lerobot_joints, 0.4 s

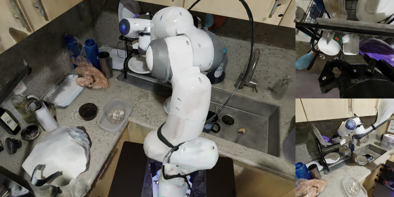R joints -3 10 25 -111 -85 139 92, 713 175 392, 81 -33 -49, 29 94 -16, 88. Camera -328 55 997, 65 11 -75, 16 -99 -1
{"j1.pos": -2.7, "j2.pos": 9.8, "j3.pos": 25.5, "j4.pos": -110.5, "j5.pos": -84.6, "j6.pos": 139.2, "j7.pos": 92.3, "grip.pos": 100}

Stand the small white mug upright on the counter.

{"j1.pos": -2.9, "j2.pos": 17.0, "j3.pos": 23.7, "j4.pos": -104.5, "j5.pos": -88.3, "j6.pos": 140.9, "j7.pos": 92.8, "grip.pos": 100}
